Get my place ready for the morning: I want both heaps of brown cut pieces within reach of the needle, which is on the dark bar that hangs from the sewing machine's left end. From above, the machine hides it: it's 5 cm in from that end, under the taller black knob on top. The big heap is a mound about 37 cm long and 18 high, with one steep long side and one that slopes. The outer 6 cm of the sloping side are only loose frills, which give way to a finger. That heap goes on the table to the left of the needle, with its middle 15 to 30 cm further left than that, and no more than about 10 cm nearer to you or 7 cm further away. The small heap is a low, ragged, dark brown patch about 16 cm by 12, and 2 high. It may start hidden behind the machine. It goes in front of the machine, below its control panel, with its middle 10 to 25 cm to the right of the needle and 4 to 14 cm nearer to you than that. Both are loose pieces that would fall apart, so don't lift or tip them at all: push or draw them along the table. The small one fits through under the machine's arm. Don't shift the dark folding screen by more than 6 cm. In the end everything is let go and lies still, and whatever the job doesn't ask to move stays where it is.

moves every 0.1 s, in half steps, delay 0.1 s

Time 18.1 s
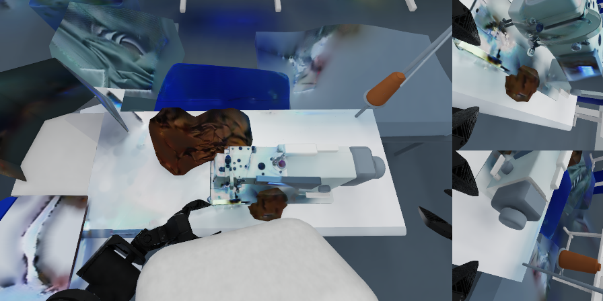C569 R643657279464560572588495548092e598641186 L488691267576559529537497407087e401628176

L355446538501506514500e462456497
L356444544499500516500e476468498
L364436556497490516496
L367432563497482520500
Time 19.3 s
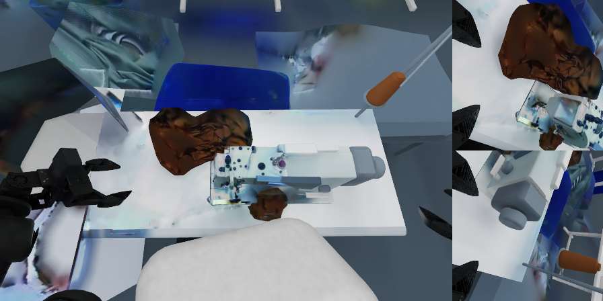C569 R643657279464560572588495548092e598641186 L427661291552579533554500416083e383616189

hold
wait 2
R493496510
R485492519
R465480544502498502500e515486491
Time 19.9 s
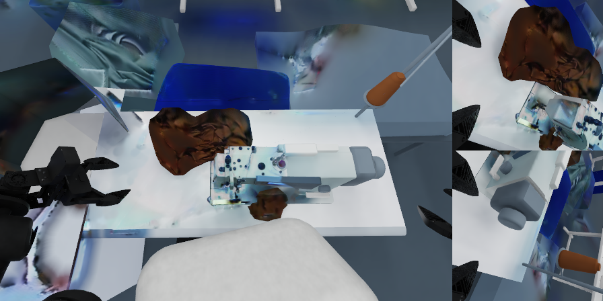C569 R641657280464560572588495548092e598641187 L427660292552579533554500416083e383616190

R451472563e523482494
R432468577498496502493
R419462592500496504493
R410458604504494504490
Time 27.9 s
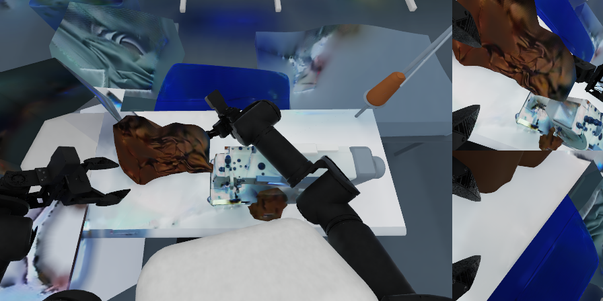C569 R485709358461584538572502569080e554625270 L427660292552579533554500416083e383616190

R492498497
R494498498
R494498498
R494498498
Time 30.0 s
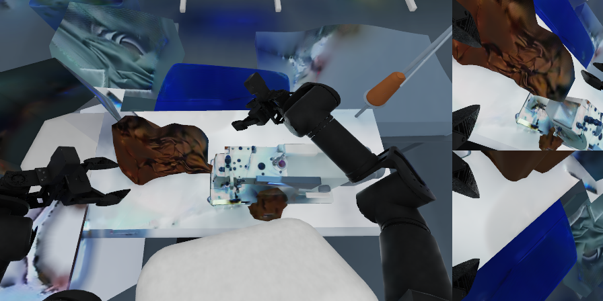C569 R515684361447577535556501583089e589617269 L427660292552579533554500416083e383616190

R556462504506492502500
R540476505504496500500
R518490501
R510498503
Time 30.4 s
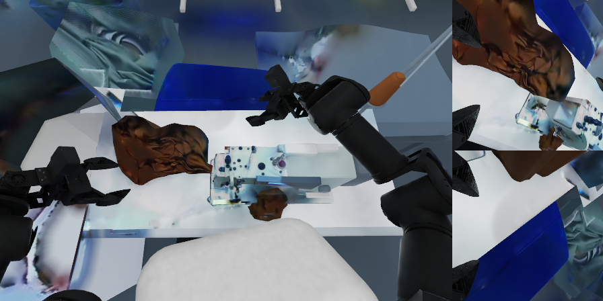C569 R523678361444575534552500585091e597614266 L427660292552579533554500416083e383616190

hold
R504500500
R504500500
R504502500
R506502500
R504502500
hold
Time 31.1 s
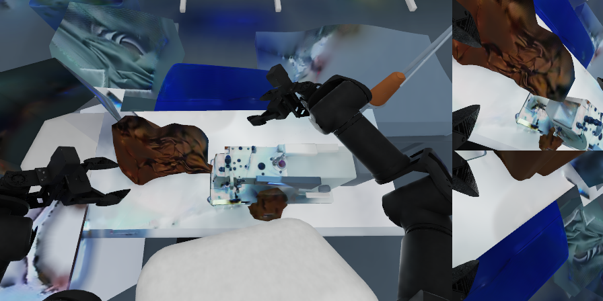C569 R523678361444575535552499585091e597614266 L427660292552579533554500416083e383616190

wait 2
L503496510502502504500
L506494523506506506500
L514486553513514515500
L518484578517518521500
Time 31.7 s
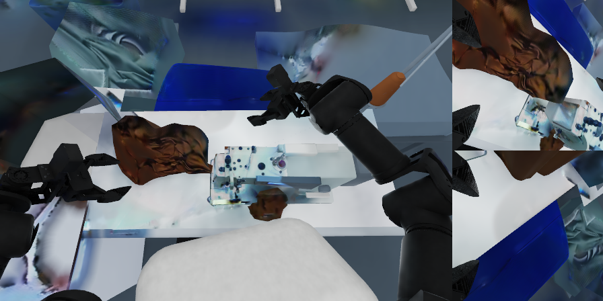C569 R523678361444575535552499585091e597614266 L428659297549580535550507414083e380613197

L525478596520524528500
L528476606522526532500
L524480590520522528500
L517486569515518521500
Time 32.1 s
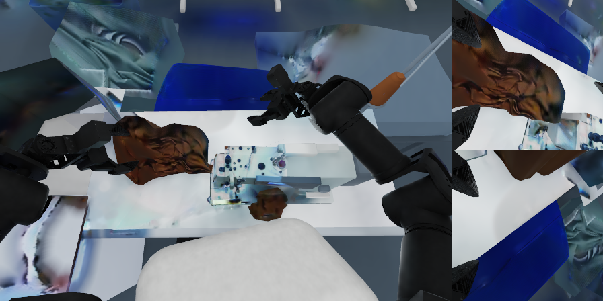C569 R523678361444575535552499585091e597614266 L433654318539582542532530410083e374601215

L511494547509512515500
L502494534507508515500
L504498528505508510500
L504498530505508510500
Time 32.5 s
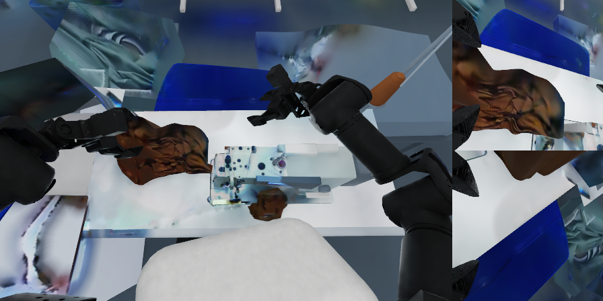C569 R523678361444575535552499585091e597614266 L435652327534583544522538410083e373593227

L515500545509510513505
L522496560513514515505
L527504572509514517505
L528510584507510521500
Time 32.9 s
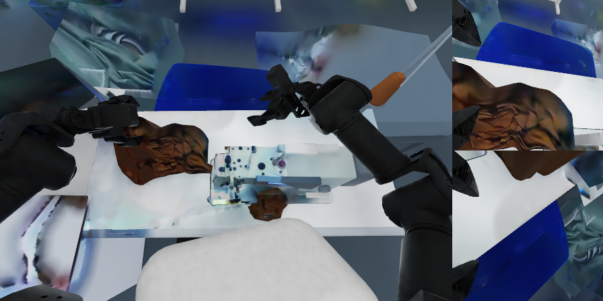C569 R523678361444575535552499585091e597614266 L437652339527584548509547412086e379603237

L533522595497504520500
L535530601487498519500
L533538603485494519500
L533542597487496519500
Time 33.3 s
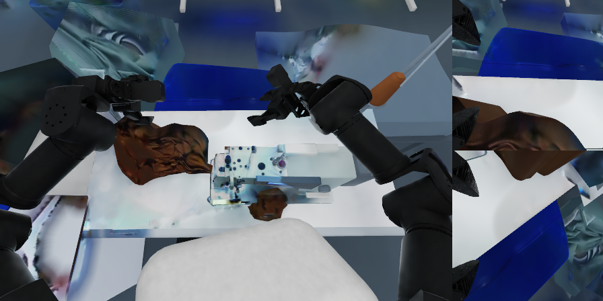C569 R523678361444575535552499585091e597614266 L442657359514589542503542409087e394610257

L526542584487496519500
L521538576489496517500
L514526555491496511500
L508518535493496508500
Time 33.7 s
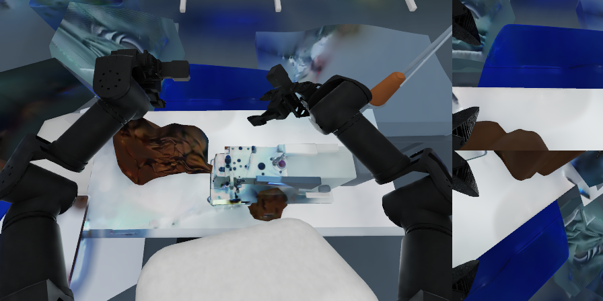C569 R523678361444575535552499585091e597614266 L447665374503594535501535406087e411610273

L499508518
L500502504
hold
hold
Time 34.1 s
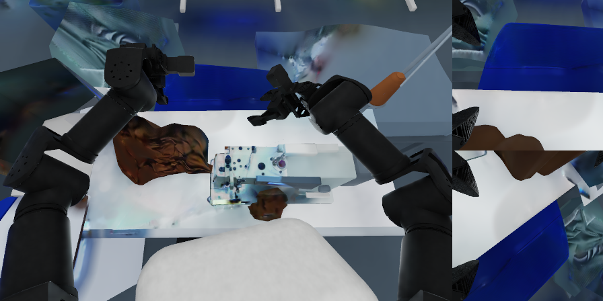C569 R523678361444575535552499585091e597614266 L447666376501594534502534406087e416609276

hold
L498514500
L498526500
L498560498496500502500
L500584498
L500606494494500502500
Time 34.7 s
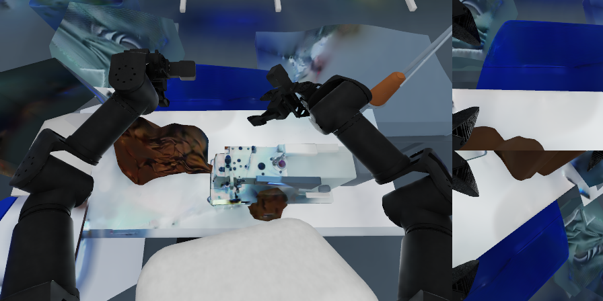C569 R523678361444575535552499585091e597614266 L447675377501594534501534406087e418612276

L498616494492500501500
L498606494492498501500
L499592492492498501500
L500578494
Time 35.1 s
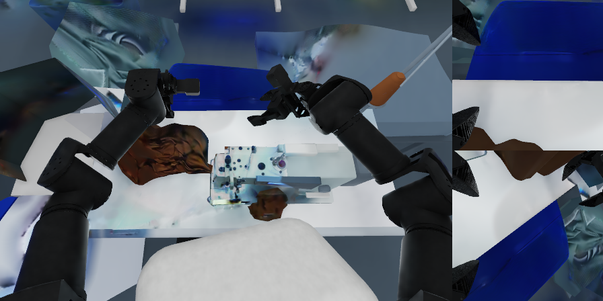C569 R523678361444575535552499585091e597614266 L447696377500595530501530405087e426617276

L498572494
L497562486494498500500
L498554478490498499500
L498534470488500501500
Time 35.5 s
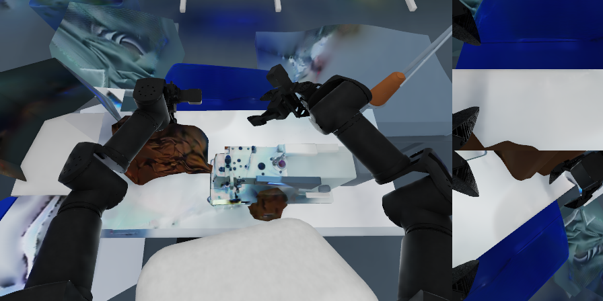C569 R523678361444575535552499585091e597614266 L447708374499596526501526404087e432618276

L497516464486500501500
L497510462484500501500
L493512459484498503500
L493510455488498501500
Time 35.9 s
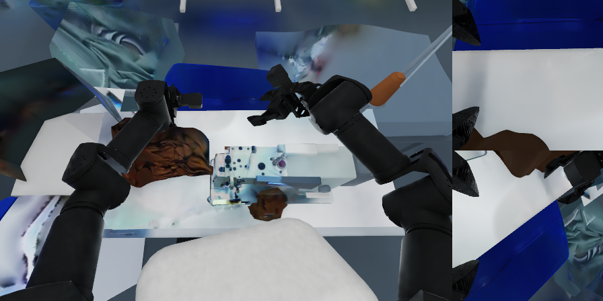C569 R523678361444575535552499585091e597614266 L446710367498599516502516401087e432619276

L497508452492500501500
L494510445494500502500
L496508446494502500500
L496508444494502500500
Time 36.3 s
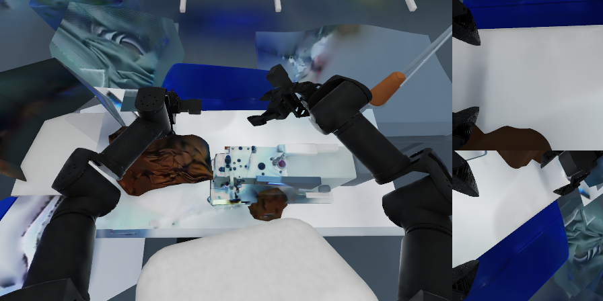C569 R523678361444575535552499585091e597614266 L445711357498599511501511401087e425622272

L494506445494500502500
L498508446494500502500
L498508446494500500500
L497506454
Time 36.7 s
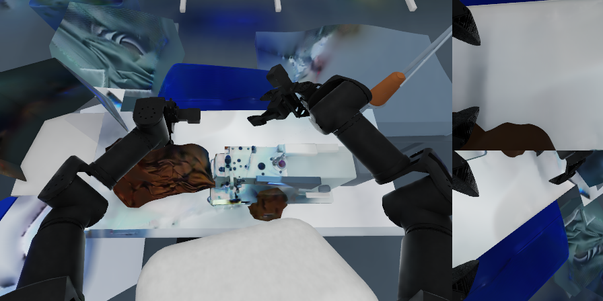C569 R523678361444575535552499585091e597614266 L445712347497600507501507400087e418625267

L495506462496500502500
L497504480
L501504490
L498502496
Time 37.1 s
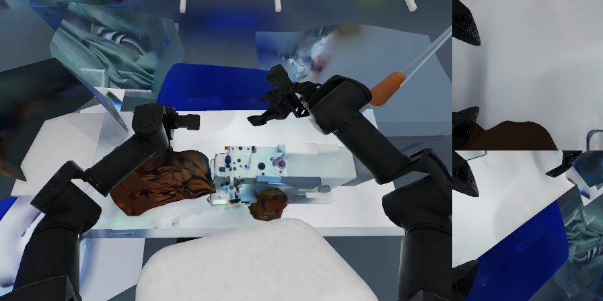C569 R523678361444575535552499585091e597614266 L444712343496600506501506400087e415626264

L498502496
L498504496
L498504496
L498502496
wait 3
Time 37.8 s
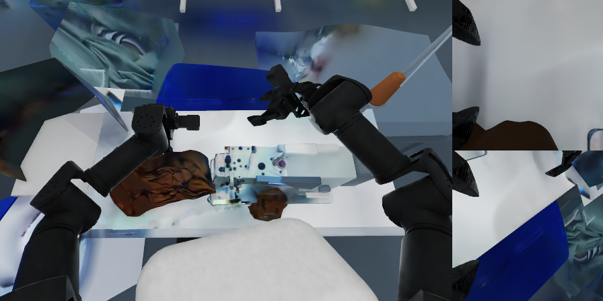C569 R523678361444575535552499585091e597614266 L444712342496600506501506400087e415626264

hold
L501492512500500498500
L502484522500500496500
L499446536509500491500
L497412542513500487500
L490374533519498483500
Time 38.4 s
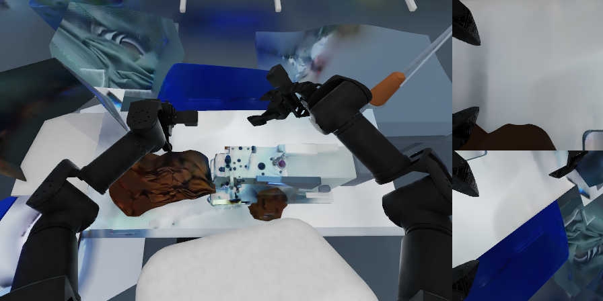C569 R523678361444575535552499585091e597614266 L444704346501600508501508400087e411624263

L490352521523498482500
L487344515523498484500
L487346513523498484500
L475358484520492475500
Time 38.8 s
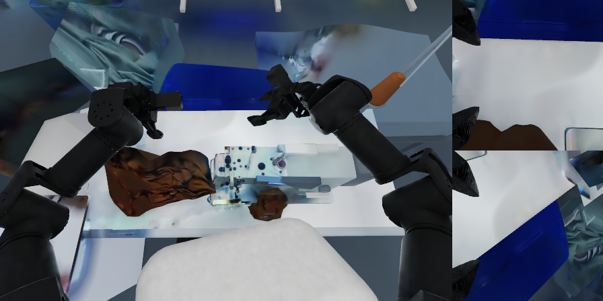C569 R523678361444575535552499585091e597614266 L442674349513596523504523403087e398618257

L459372455514486471500
L443416430502478470500
L440452413494474468500
L444478418492476471500
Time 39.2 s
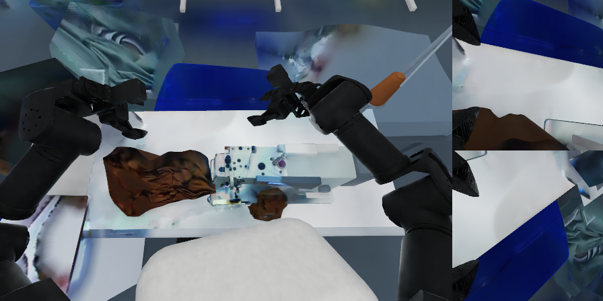C569 R523678361444575535552499585091e597614266 L433658334532591527523520405087e385613242

L449480430494480477500
L456484437493482479500e483510425
L458484443493482481500e493520429
L460486441493482479500
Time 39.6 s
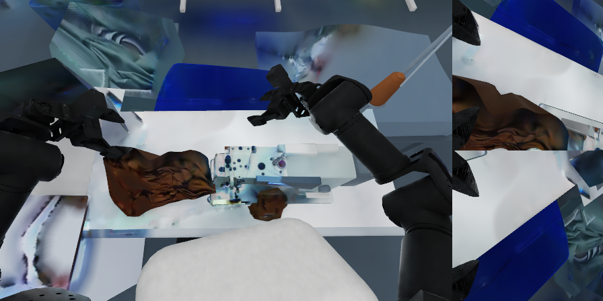C569 R523678361444575535552499585091e597614266 L425655320543587526538509408087e380614225

L458486439493482479500
L467488452495484484500
L476490468499488488500
L487492487500494494500
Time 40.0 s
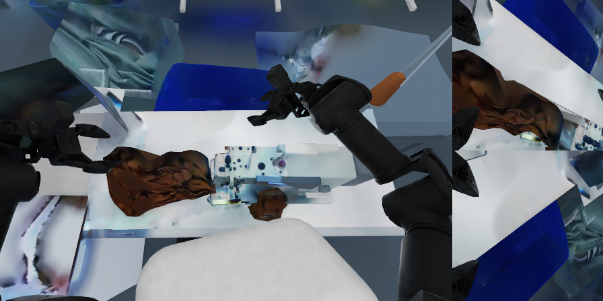C569 R523678361444575535552499585091e597614266 L418653309550582527547500412087e381619214

L494496500
L498496502
L498496502
L498496504
L498496504
L498496502
hold
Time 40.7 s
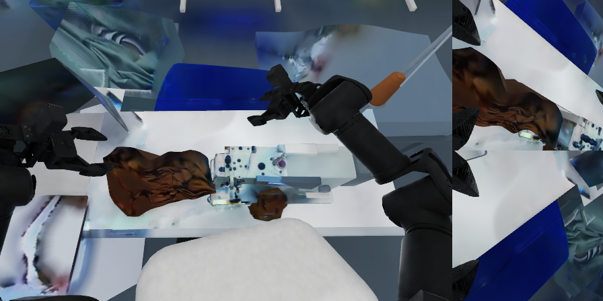C569 R523678361444575535552499585091e597614266 L418653309550582527548500412087e381619213

hold
hold
hold
hold
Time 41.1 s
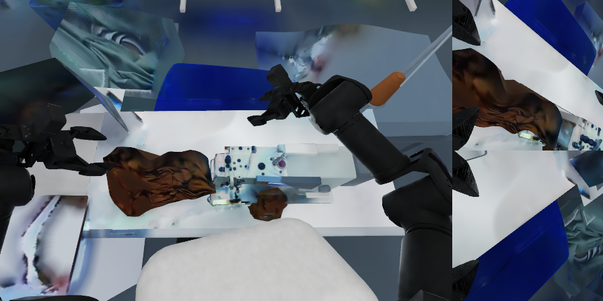C569 R523678361444575535552499585091e597614266 L418653309550582528548500412087e381619213

hold
hold
hold
hold
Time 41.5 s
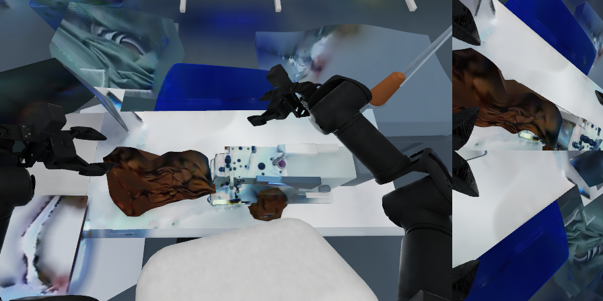C569 R523678361444575535552499585091e597614266 L418653309550582528548500412087e381619213

hold
hold
hold
hold
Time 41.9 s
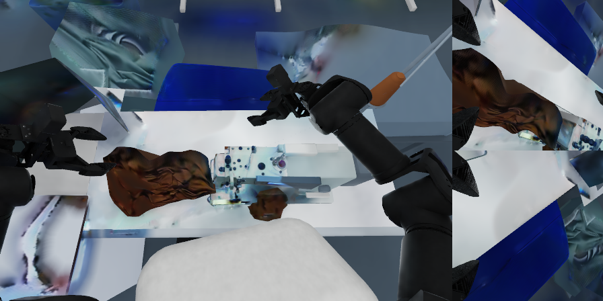C569 R523678361444575535552499585091e597614266 L418653309550582528548500412087e381619213

done
